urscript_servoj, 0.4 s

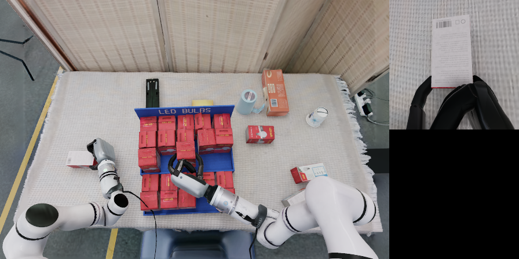R joints 75 -91 -9 -98 -72 75 -115, 408 25 220, 82 2 -57, -3 100 0, 55, tips -35 90 123, -48 136 136, -41 83 78, -53 81 63, -67 76 50. L joints -56 -97 -7 -72 0 73 106, 450 404 44, -13 51 -85, 98 -3 -17, 58, tips 31 84 128, 50 131 142, 41 79 82, 51 81 63, 66 81 50. Camera 217 -2 872, 40 0 -92, -1 -100 0
servoj([1.3017, -1.5956, -0.1507, -1.7043, -1.2539, 1.3065, -2.0026]) # right
rq_move(117) # right
set_thumb([-0.035, 0.090, 0.123]) # right
set_index([-0.048, 0.136, 0.136]) # right
set_middle([-0.041, 0.083, 0.078]) # right
set_ring([-0.053, 0.081, 0.063]) # right
set_little([-0.067, 0.076, 0.050]) # right
servoj([-0.9802, -1.6888, -0.1229, -1.2630, -0.0003, 1.2716, 1.8545]) # left
rq_move(111) # left
set_thumb([0.031, 0.084, 0.128]) # left
set_index([0.050, 0.131, 0.142]) # left
set_middle([0.041, 0.079, 0.082]) # left
set_ring([0.051, 0.081, 0.063]) # left
set_little([0.066, 0.081, 0.050]) # left

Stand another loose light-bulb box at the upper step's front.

servoj([1.2579, -1.7016, -0.1751, -1.5628, -1.2867, 1.3123, -1.9601]) # right
rq_move(64) # right
set_thumb([-0.035, 0.089, 0.124]) # right
set_index([-0.048, 0.138, 0.137]) # right
servoj([-0.9796, -1.6916, -0.1235, -1.2621, 0.0012, 1.2760, 1.8521]) # left
rq_move(128) # left
